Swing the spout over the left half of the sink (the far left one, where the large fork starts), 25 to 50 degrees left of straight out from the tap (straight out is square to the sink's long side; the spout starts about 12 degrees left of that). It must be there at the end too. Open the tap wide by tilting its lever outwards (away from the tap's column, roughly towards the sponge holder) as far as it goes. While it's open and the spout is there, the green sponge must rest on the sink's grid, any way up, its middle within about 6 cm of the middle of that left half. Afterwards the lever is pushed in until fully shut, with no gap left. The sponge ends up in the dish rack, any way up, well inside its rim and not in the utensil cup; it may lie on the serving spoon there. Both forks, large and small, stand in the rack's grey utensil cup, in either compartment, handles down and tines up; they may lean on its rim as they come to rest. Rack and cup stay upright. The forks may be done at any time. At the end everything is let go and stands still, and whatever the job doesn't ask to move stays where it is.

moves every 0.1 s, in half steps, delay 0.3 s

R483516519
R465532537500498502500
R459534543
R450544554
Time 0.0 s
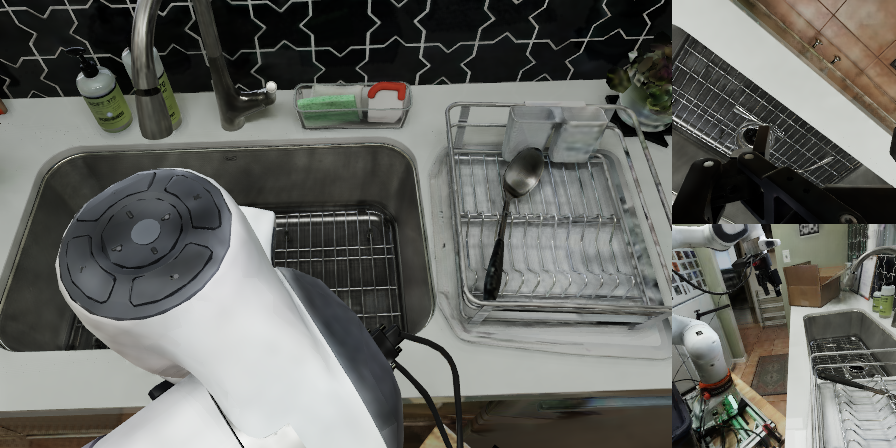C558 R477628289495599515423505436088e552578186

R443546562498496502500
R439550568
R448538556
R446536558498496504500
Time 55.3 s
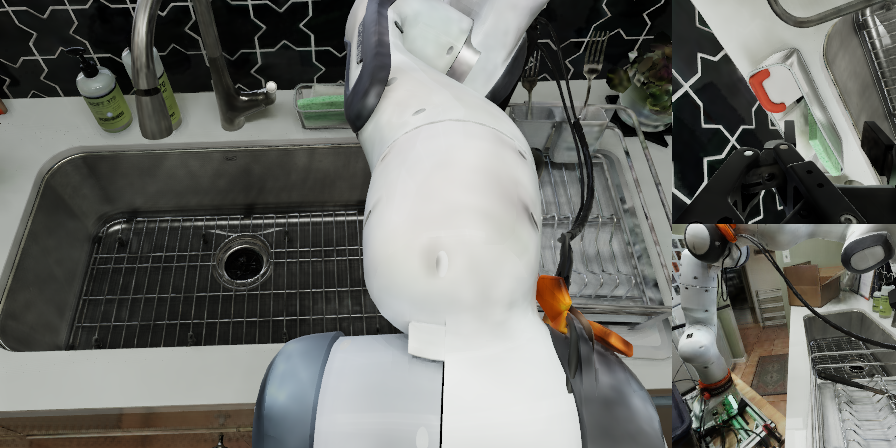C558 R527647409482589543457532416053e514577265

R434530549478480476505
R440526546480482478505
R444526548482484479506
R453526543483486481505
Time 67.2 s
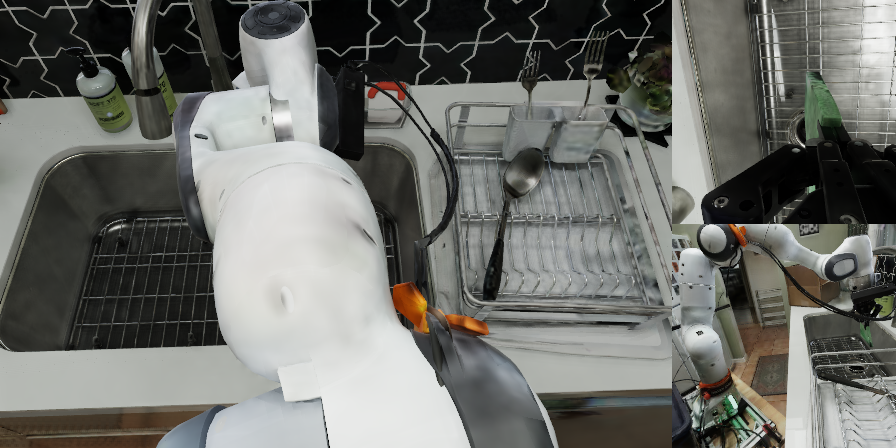C558 R484673381502599516496516401005e502575258

R467542463504502502496
R464544465
R459552465
R470542474
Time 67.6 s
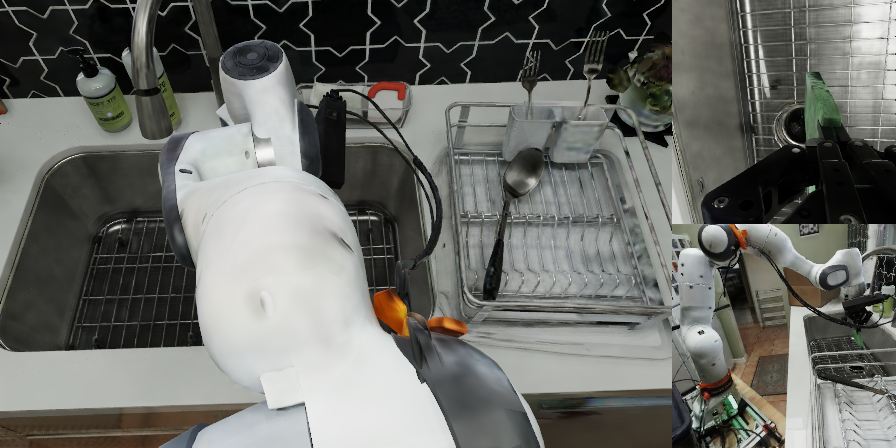C558 R477681376502599515496515401005e500575257

R470548478504504502496
R467552480
R459562479
R467552485
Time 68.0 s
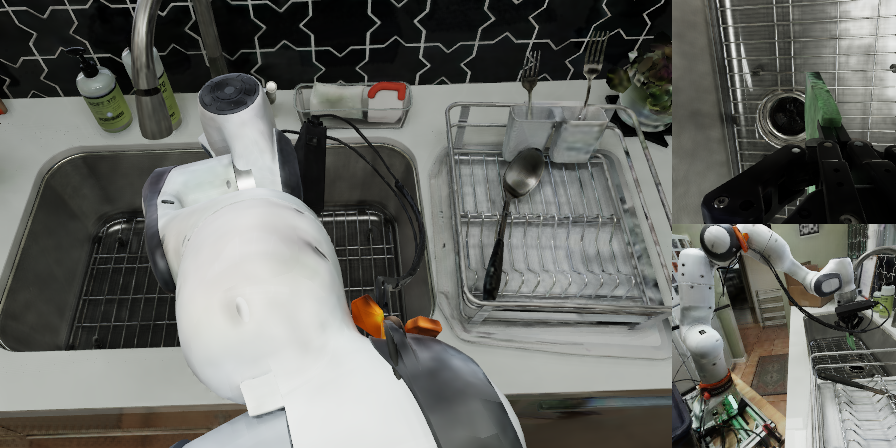C558 R469688370501599515496515401005e498575256

R463554487
R459556487502504502496
R453562484502504504496
R463550491504506504496
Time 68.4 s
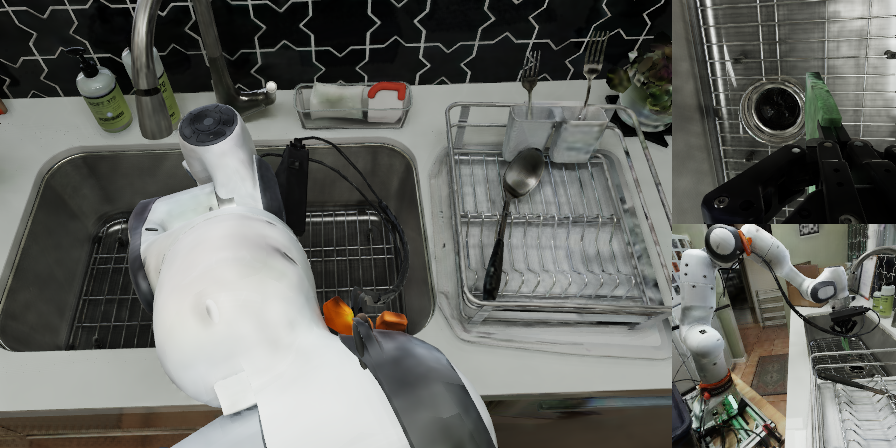C558 R462696365502599514497514401005e494577257

R454550497504506504496
R446548498504506504496
R434550501504506504496e466532522
R445538508504506504496e472528520
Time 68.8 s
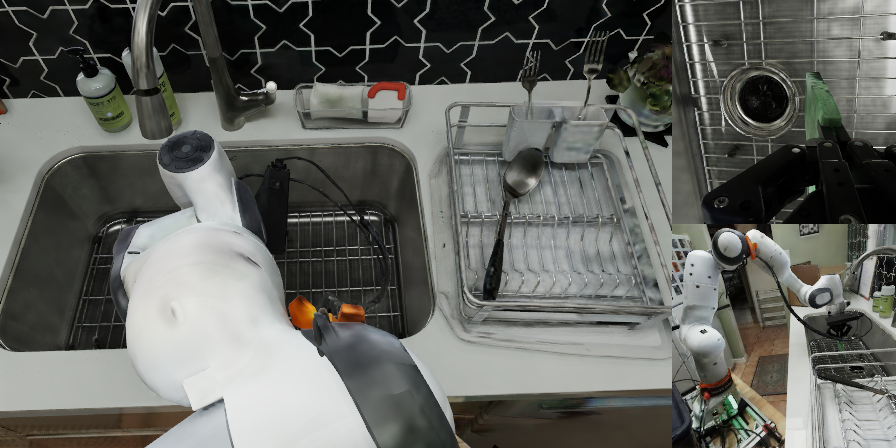C558 R455704361502599513497513401005e490580258

R440534520504506504496
R435530531504506502496
R425528536504506502496
R439524536504504502496
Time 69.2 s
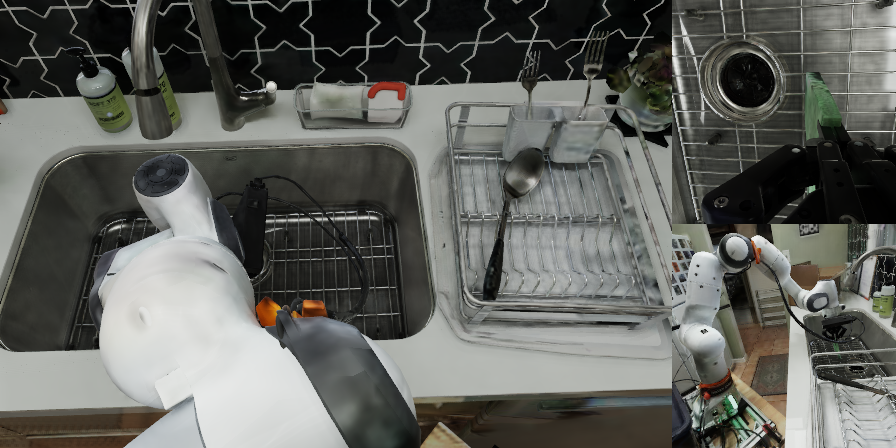C558 R445711358501599512497512401005e486583260

R433522535
R429518537
R417516540498506502496
R433512535
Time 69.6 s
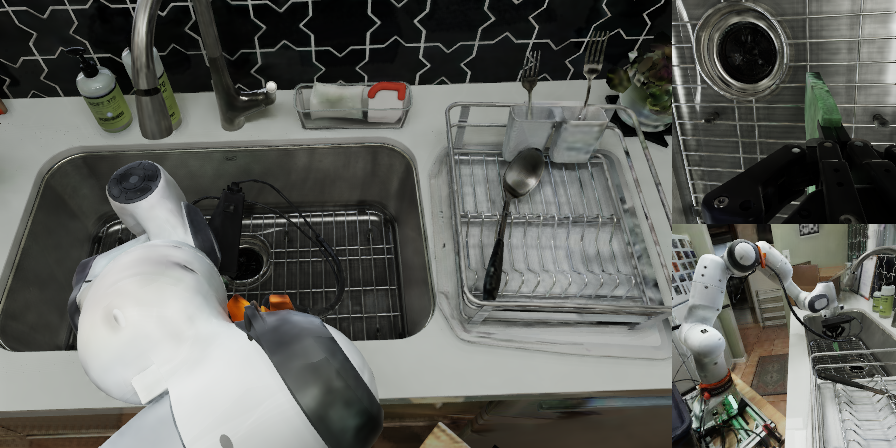C558 R433715360500599514497514401005e480589263

R429516537
R431518537
R429520537
R437518533
